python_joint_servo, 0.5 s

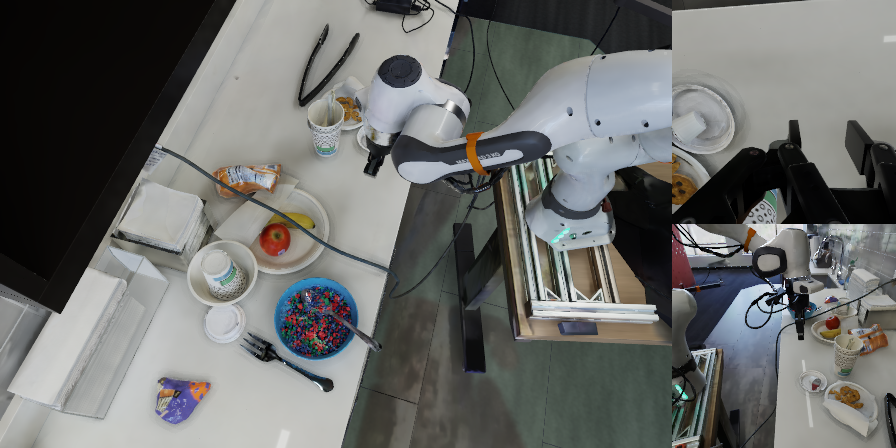R joints 105 29 -106 -142 29 134 -4, 470 -28 110, 5 -13 -99, 33 94 -10, 38. Camera 530 584 1027, 3 -44 -90, -100 -4 -1
arm.servo_j([1.832, 0.509, -1.847, -2.472, 0.504, 2.335, -0.062])
arm.gripper.move(0.038)

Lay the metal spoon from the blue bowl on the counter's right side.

arm.servo_j([2.059, 0.373, -1.880, -2.386, 0.351, 2.262, -0.630])
